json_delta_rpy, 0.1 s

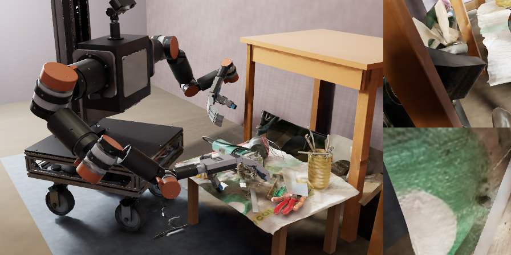R 598 -200 32, 28 0 -96, -96 -3 -28, 135, tips -101 -37 149, -160 -196 130, -129 -212 129, -102 -232 126. L 399 485 125, 94 3 -33, 2 -100 -2, 145, tips -104 35 147, -157 205 127, -127 222 126, -95 235 127. Camera 991 -1738 854, -32 88 -34, 94 34 0

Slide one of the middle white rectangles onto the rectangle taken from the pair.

{"right": {"position": {"x": -0.6, "y": 0.3, "z": 0.1}}}
